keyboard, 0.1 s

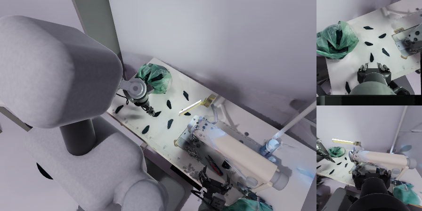R 236 932 220, 31 58 75, 92 2 -39, 89. L -54 1084 591, 23 96 13, 51 -1 -86, 44. Camera 1159, -1 86 50, 100 2 0

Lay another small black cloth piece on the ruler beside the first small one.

L> d1 w2
